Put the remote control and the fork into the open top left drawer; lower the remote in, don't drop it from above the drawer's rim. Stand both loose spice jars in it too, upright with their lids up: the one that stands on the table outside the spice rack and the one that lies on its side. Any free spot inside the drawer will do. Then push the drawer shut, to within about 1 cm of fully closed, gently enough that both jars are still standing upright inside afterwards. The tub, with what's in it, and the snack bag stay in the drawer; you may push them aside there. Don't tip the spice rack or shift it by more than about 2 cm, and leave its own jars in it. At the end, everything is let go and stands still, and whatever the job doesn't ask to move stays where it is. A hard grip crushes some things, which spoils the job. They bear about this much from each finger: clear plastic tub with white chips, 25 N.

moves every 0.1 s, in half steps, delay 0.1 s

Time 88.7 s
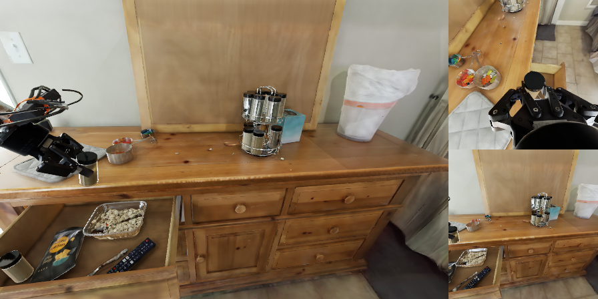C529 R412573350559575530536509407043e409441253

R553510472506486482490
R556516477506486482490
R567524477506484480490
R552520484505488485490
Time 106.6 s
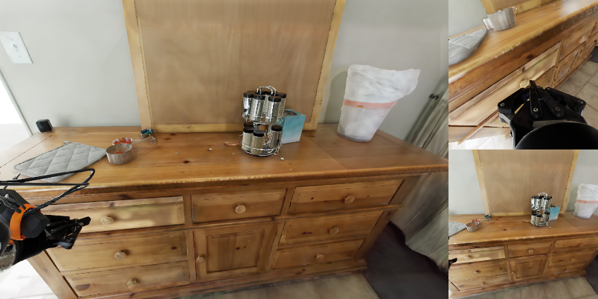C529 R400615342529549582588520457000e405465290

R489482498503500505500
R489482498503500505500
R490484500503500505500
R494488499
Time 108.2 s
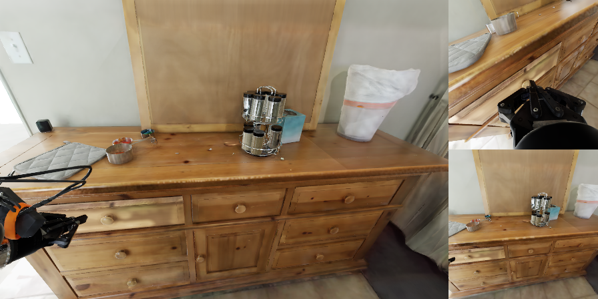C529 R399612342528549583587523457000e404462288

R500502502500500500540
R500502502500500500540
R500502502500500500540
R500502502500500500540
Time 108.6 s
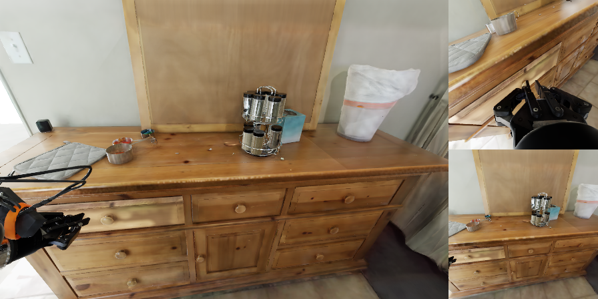C529 R399612342528549583587523457025e404462288

R500502502500500500540
R500502502500500500540
R500504502500500500540
R500504502500500500532
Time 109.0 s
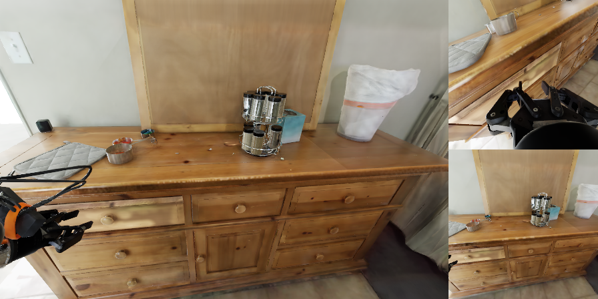C529 R399612342528549583587523457060e404462288

R500504502500500500523
R500504500500500500514
R502504500500500500505
hold
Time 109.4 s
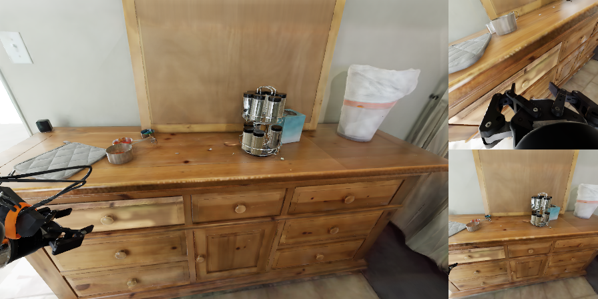C529 R398612342528549583587523457088e404463288

hold
hold
hold
hold
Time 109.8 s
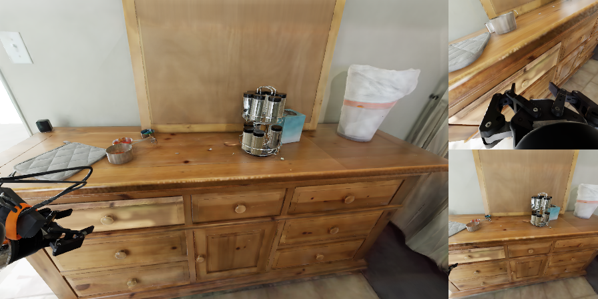C529 R399613342528549583587523457088e404463289

hold
hold
hold
hold
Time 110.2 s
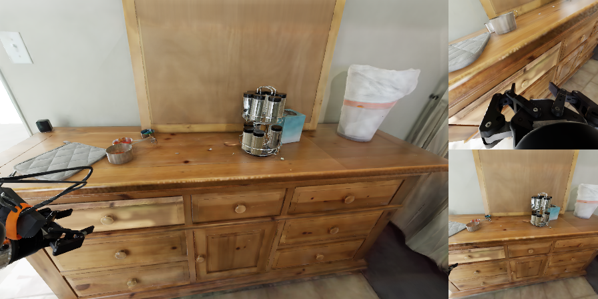C529 R399613342528549583587523457088e404463289

hold
hold
hold
hold
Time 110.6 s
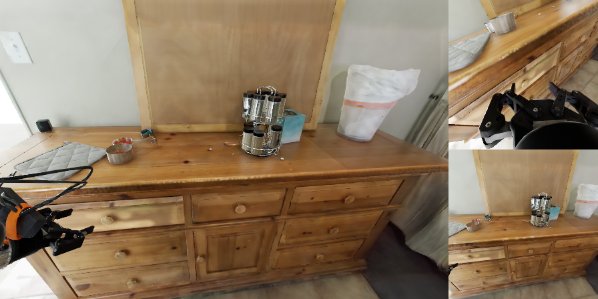C529 R399613342528549583587523457088e404463289

hold
hold
hold
hold
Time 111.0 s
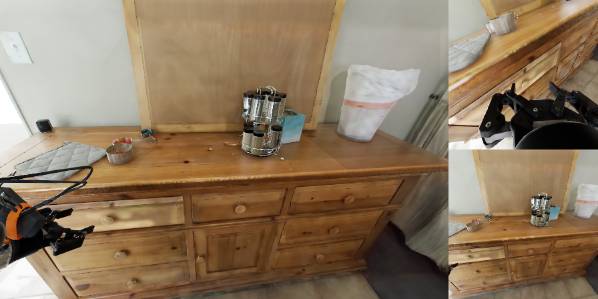C529 R399612342528549583587523457088e404463289

done
